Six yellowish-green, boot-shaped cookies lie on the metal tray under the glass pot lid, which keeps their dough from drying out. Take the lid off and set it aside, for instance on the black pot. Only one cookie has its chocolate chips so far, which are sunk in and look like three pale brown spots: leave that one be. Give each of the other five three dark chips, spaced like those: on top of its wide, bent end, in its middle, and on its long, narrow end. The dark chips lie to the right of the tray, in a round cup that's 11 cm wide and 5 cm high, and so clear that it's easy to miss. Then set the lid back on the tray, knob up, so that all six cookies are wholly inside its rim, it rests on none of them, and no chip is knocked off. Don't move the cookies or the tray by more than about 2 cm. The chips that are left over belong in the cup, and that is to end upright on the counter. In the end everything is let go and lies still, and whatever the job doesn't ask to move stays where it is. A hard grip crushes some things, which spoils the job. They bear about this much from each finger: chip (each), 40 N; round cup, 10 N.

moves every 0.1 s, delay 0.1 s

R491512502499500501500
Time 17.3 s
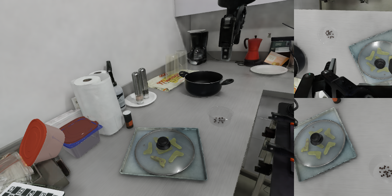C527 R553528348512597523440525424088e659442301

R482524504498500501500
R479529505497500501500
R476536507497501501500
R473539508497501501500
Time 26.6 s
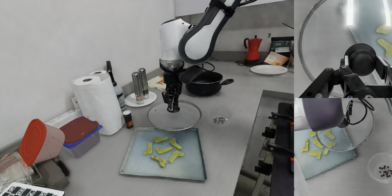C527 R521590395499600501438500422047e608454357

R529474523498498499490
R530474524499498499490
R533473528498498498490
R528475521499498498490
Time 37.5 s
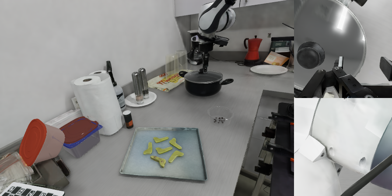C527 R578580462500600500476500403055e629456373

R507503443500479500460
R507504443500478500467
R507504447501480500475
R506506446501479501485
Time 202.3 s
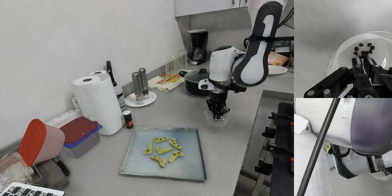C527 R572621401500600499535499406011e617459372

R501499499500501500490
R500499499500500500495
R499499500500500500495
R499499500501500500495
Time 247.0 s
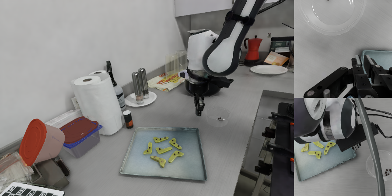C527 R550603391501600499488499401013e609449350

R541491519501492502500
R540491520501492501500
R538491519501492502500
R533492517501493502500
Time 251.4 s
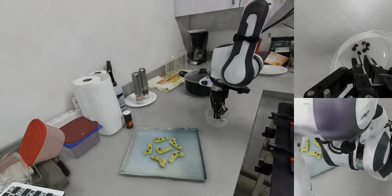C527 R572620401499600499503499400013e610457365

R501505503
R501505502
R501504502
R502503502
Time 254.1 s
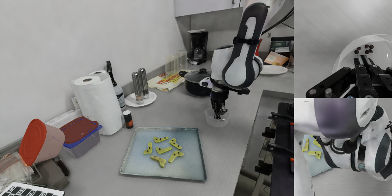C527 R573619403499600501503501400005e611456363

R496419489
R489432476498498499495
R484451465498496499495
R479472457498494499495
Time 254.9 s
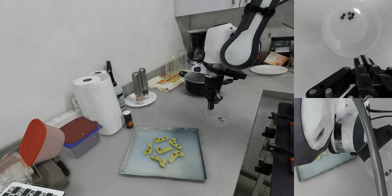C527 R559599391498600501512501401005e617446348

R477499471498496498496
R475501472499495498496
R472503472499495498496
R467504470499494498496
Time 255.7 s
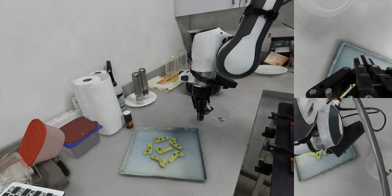C527 R542601375498600501522501403005e610448346

R472505476499495497496
R471505475499495497496
R470506475499495497496
R466506472499494497496
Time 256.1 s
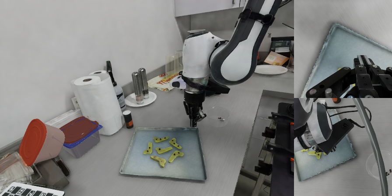C527 R532602368498600501528501404005e605450346

R472505476499495497496
R470505475499495497496
R469505475499495497496
R466506472499494497496
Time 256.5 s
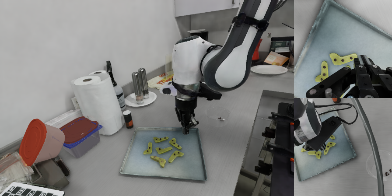C527 R524604361498600500533501405005e600453345

R472505476499495498496
R471510476500495498496
R472514477500495497496
R471516477500495497496
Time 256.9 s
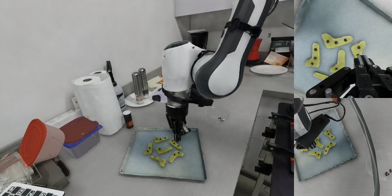C527 R514606353497600500539501408005e594457344

R475515480500496497496
R484518488500498497496
R492520495500499497496
R498520500500500497496
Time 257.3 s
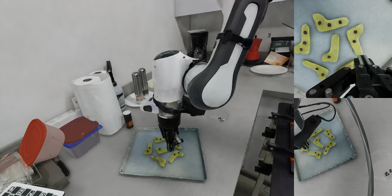C527 R508610347498600500542501409005e589461344

R499519502
R499515501
R498512500
R497511499
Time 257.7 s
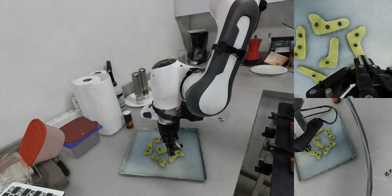C527 R508616348500600499542499409005e585465345

R496510499
R496510499
R497508499
R497505499
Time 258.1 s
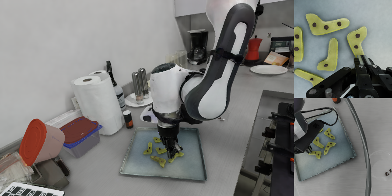C527 R508619348501600499542499409005e584467345

R497503499
R497501499
R498500500
hold
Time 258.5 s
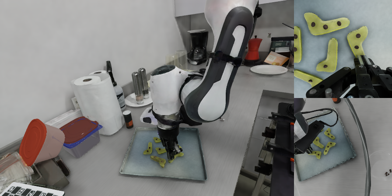C527 R507619348500600499542499409005e583468345

hold
hold
hold
hold
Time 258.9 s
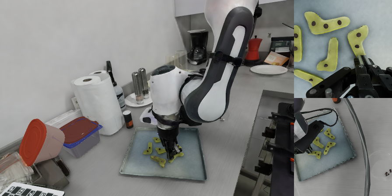C527 R507619348500600500542500409005e583468345

hold
R500500500500500500514
R500500500500500500508
R500498500500500500507
R500497500
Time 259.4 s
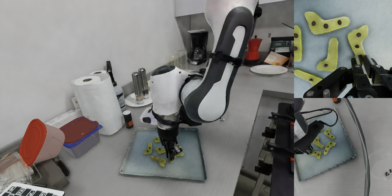C527 R507619348500600500541500409012e583468345

R500493500
R500488499
R505471503
R510453506
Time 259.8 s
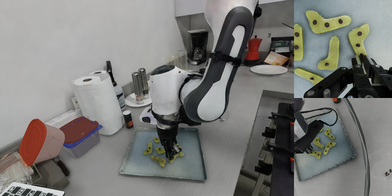C527 R506619348500600500541500409012e583467345

R524452514500497499500
R539458521499495498500
R551468526499493497500
R546479520498494496500
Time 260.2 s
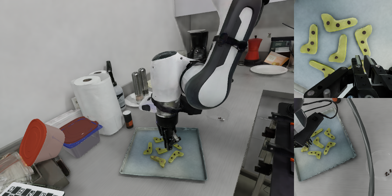C527 R509608354497600502543503410012e590461346

R546485519498494497500
R545487518498493498500
R548488521498493498500
R539488516498494499500
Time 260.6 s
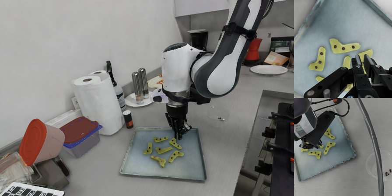C527 R520607361500600502547501412012e596456348

R539488518498494500500
R539487519498493501500
R543487522498492501500
R536488517498494501500
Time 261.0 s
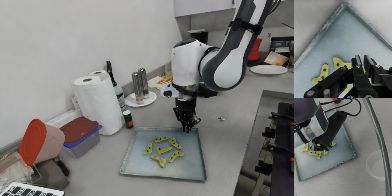C527 R528606368501600501551501414012e601454350

R537488518498494501500
R538488518498494501500
R542488521498493501500
R535488516499494501500
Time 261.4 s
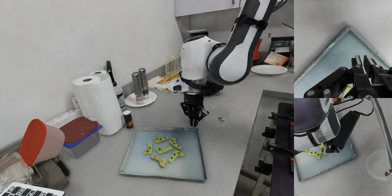C527 R539605376501600501555500417012e607451352

R536488518499494501500
R537488518499493501500
R541488521499493501500
R534488517499494501500
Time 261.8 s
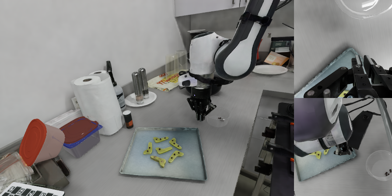C527 R547604383501600501559500419012e611450353

R535488518499494501500
R536488518499494501500
R540488521499493501500
R533489516499494501500
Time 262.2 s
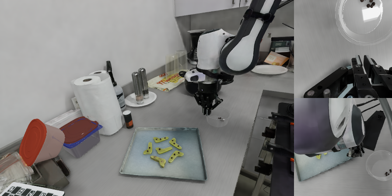C527 R557603390501600501562500422012e616448354

R534490517499494501500
R534490517499494502500
R534490517499494502500
R533490517499494502500
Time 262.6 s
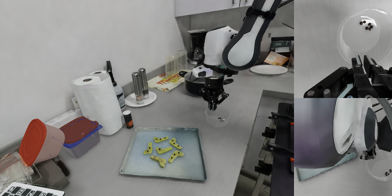C527 R566602398501600500566499425012e620447355

R526497511499495501500
R518502505500496501500
R512507500500496501500
R509509499500496501500
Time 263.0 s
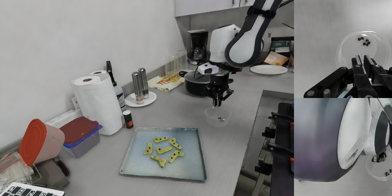C527 R572602402501600500568500426012e623447356

R508510500499496501500
R508510501499497501500
R507510502499497501500
R507510503500497501500
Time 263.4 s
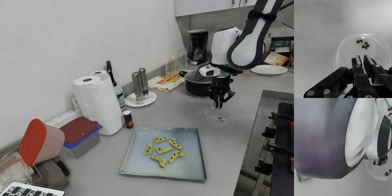C527 R574605402500600500568500427012e622448358

R506509503500496500500
R505506503500497500500
R503503502
hold
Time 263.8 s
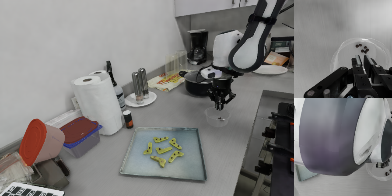C527 R576608403501600500569499427012e622449360

hold
hold
hold
hold
hold
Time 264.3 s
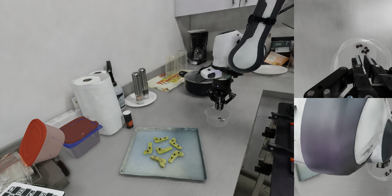C527 R576608403500600500570500428012e622449360

hold
hold
hold
R500509499501503499500
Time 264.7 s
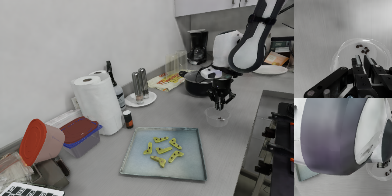C527 R576607403500600500570500429012e622450360

R499518498502506498500
R498524497502507498500
R496528496501506498500
R495522497500504499500
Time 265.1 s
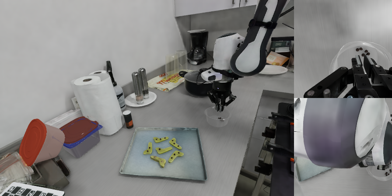C527 R576612403502600502568500427012e619451362

R496518499500504499500
R496516501500503499500
R497511501
R497510500
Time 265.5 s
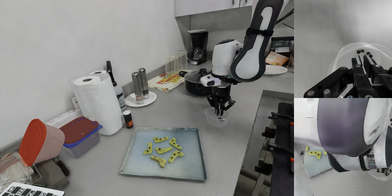C527 R576617403502600501568499426012e616455365

R497510499
R497509499
R497510498
R497509498
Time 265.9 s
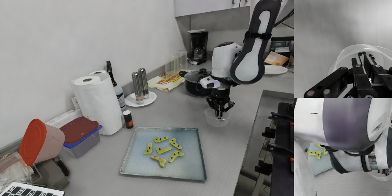C527 R576619403502600501568499426012e614456367

R497508498
R497507499
R498505499
R498504499
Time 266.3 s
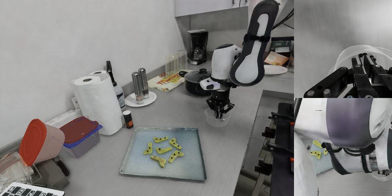C527 R576620403502600501568499426012e613457368

R498503498
R498503499
R498502499
R499502499
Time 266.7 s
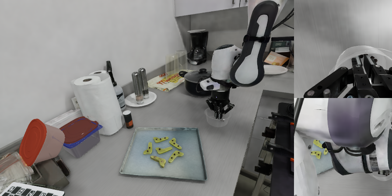C527 R576621403502600501567499426012e613458368

R499502499
hold
hold
hold
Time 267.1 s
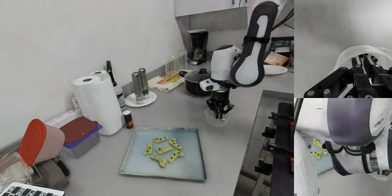C527 R576621403503600501566499425012e613458368

hold
hold
hold
R500501500
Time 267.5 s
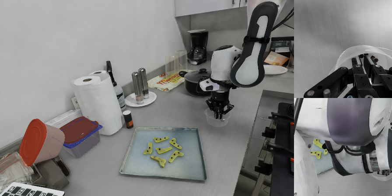C527 R575621403503600501566499425012e612458368

hold
R500501500500500501488
R500500500500500500488
R501500500500500500490
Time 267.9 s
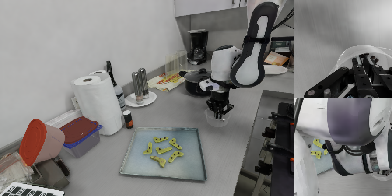C527 R575621403502600502566500425006e613458368

R501500500500500500495
R501500500500500500495
R501500500500500500495
R501498500
R501496500
R501477500
R501457500
R498435498
R499418494
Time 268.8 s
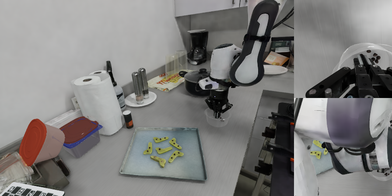C527 R573616404501600502565501424006e615455365

R490431486499503499495
R482450477499505498495
R474471470499507498495
R480486473498507498495
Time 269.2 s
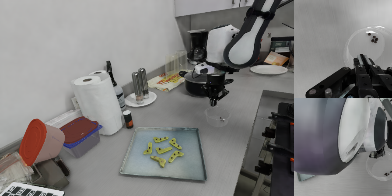C527 R567601403500600504563503422006e621447355

R476494474497508498495
R471497477497509498495
R463498478497510499495
R468499481497508499495
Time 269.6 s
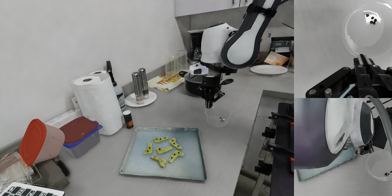C527 R559599396500600504557503418006e619447353

R465501481497509499495
R463503482497510498495
R458504481497510498495
R466503485497508498495
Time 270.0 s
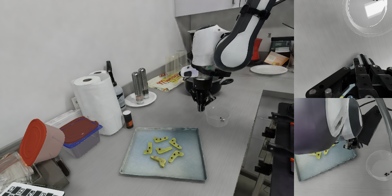C527 R546599391499600503549503413006e614449353

R465504485498508498495
R464504486498509498495
R459505485498510497495
R467504488498507497495
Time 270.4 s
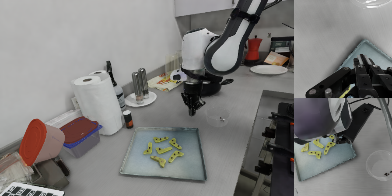C527 R535601386499600502542502409006e609452354

R466504489498507497495
R464505489499508497495
R460505488499509497495
R467504489499507497495
